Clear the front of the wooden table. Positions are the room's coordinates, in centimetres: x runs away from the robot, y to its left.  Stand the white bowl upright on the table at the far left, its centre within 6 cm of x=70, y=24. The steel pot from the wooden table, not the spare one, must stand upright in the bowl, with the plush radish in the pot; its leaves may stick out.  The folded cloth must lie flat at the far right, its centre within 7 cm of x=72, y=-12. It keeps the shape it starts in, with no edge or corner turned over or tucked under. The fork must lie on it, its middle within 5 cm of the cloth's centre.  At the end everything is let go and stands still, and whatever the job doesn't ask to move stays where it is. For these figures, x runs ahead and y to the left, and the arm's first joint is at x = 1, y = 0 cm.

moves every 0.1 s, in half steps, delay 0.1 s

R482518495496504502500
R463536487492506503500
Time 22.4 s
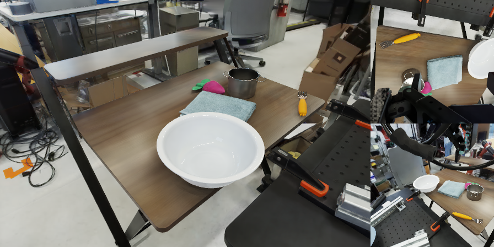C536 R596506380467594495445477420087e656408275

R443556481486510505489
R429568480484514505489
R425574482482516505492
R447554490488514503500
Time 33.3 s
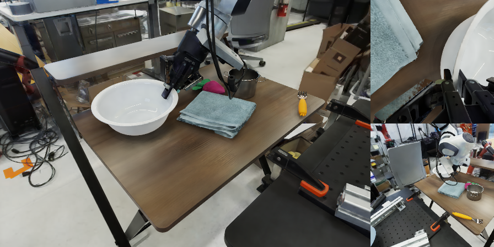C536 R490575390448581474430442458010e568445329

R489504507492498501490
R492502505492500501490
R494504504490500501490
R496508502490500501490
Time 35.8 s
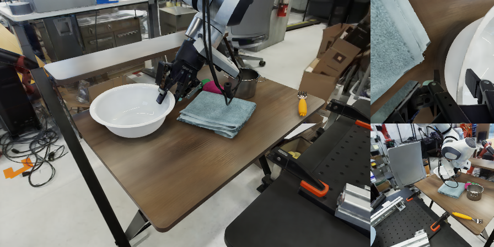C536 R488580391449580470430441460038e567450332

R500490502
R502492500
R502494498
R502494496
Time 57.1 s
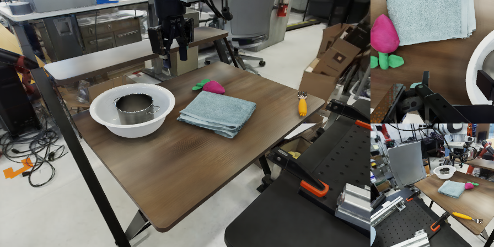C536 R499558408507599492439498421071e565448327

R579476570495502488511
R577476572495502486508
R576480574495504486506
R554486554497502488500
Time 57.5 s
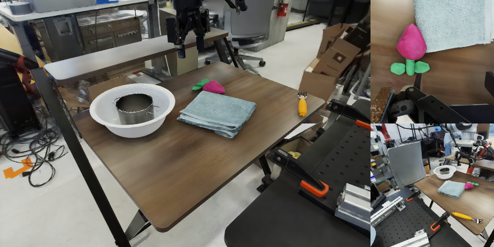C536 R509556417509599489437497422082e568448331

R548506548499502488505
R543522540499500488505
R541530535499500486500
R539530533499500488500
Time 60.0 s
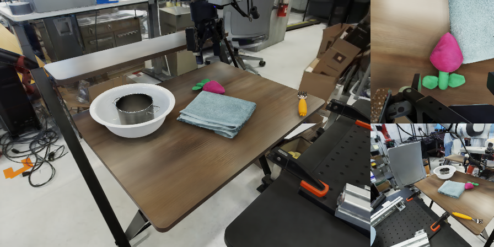C536 R521565427515598487436500423087e569456339

R502496496
R502498496
R502498496
hold
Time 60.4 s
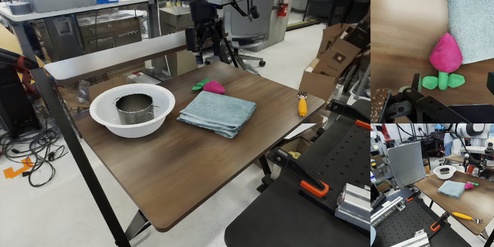C536 R521565426516598487435500424087e569456339

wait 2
R504520496500502500500
R509542493500506500500
R513568489500508500500
R513582487502510502500
R509576491502508502500
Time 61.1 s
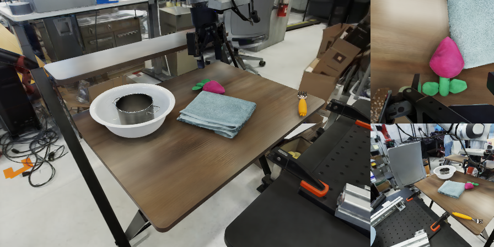C536 R523570425517597485434500425087e569458340

R505566492502506504500
R500554494502504506500
R496546496503504508500
R496540496501504508500
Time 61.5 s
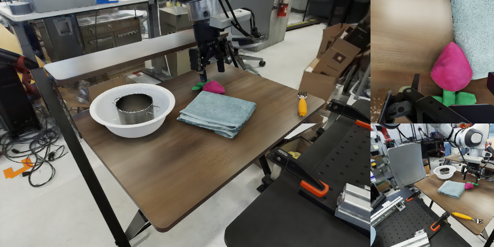C536 R525579424519597485433502426087e568462340

R496534496501504508500
R496526498501504508500
R496524500502504506500
R496524498502502506500
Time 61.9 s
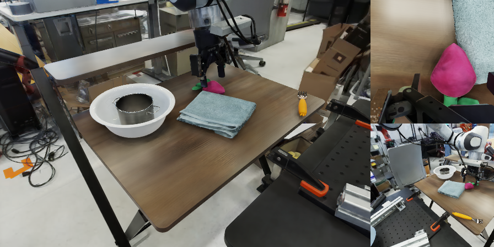C536 R525583423518597485432501426087e568463341

R494528498502502506500
R494530498503502508500
R494526500503502508500
R494520500501502508500
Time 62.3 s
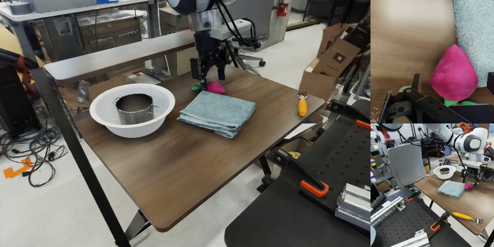C536 R526585423518597485432502426087e567464341

R494512500502502506500
R494510500502502506500
R494508502502502506500
R494508502502502506500
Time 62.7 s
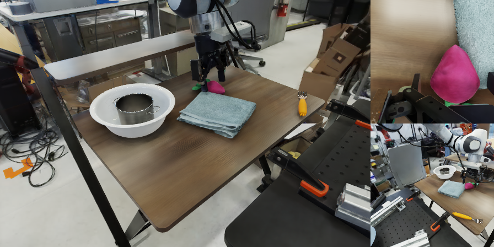C536 R526586423518597485432502427087e567464341

R496508500502502506500
R498506500
R500504498
hold
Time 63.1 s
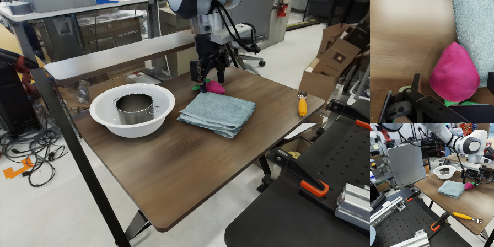C536 R525587423516598486431501428087e567464341

hold
R500496498
R500496498
R500496498
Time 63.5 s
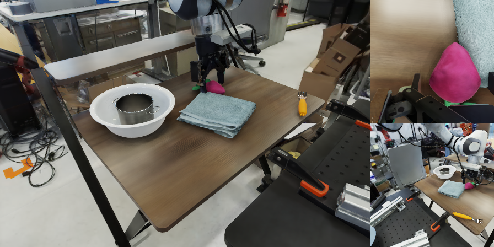C536 R525587423515598486431500427087e567464341

R500496498
R500496498
R500496498
R500496498
R500496498
R500496498
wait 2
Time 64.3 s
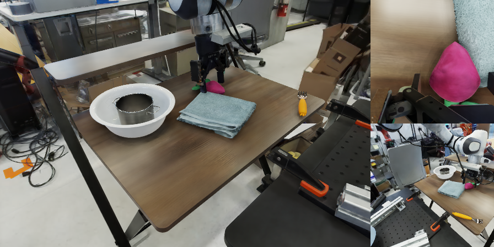C536 R525587423515598486431500427087e567464341

hold
hold
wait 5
R502500500500500500460
R502500500500500500460
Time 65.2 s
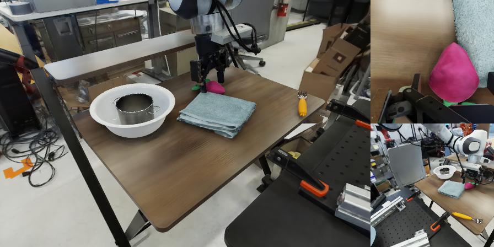C536 R525587423515598486431500427085e567464341

R502500500500500500460
R500500500500500500460
R500502500500500500460
R502504500500500500460
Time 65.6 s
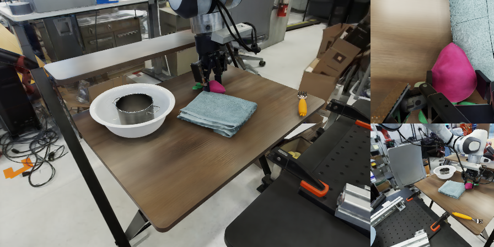C536 R525586423515598486431500427056e567464341

R504508498500500498460
R502506500500500498460
R502506500500500498460
R502506500
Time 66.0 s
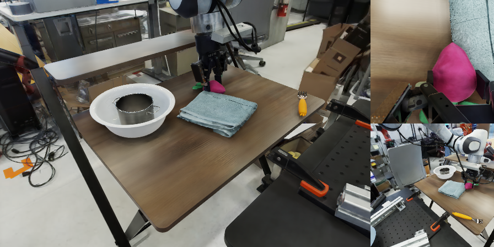C536 R525586423515598486431500427055e567462340

R502506500
R502506500
R500504500
R500480500
R500456500
R481422488509500509490
R462390475519500520490
R441390457524500526490
R433402438524500528490
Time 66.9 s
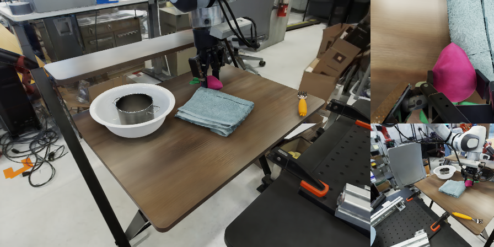C536 R521580423511599492432501427055e567458337

R435422429522502528490
R437438429522502528490
R439446433522504528490
R437446437520504528490
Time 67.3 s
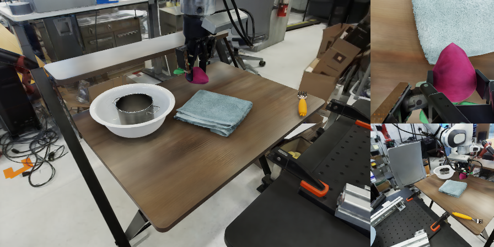C536 R509571414498600504433502426055e567445327

R435444439520504528490
R433440440520506528490
R431440440520506528490
R429440440520506528490
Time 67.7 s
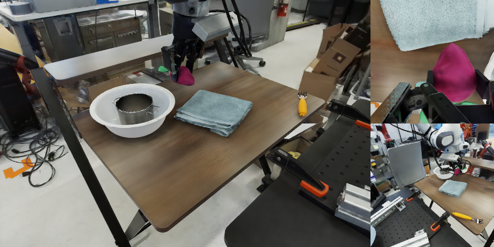C536 R497566405485597516433502426055e567439319

R428440442520504530490
R430442444520504530490
R430442444520504528490
R430442446520506528490
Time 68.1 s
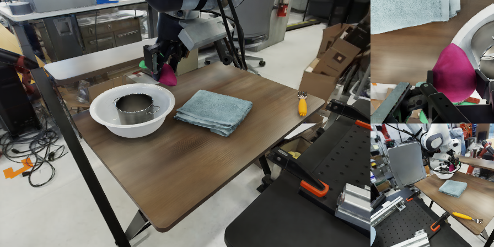C536 R487562397474593526433502426055e566436313

R428442446520506528490
R430448448518504528490
R439456455516504525490
R449464466514504521490
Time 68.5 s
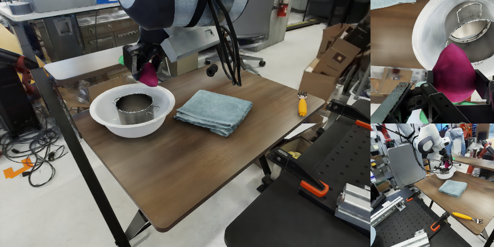C536 R477557389463586535433502426055e565436308

R458470477513506519490
R467474487509506515490
R476490496505506510490
R482500503503504508490
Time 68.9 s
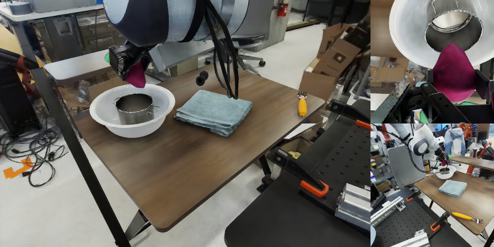C536 R471554384458581540433501426055e564436305

R485506507503504508490
R485508509503504508490
R485508511501504508490
R485508513501504508490
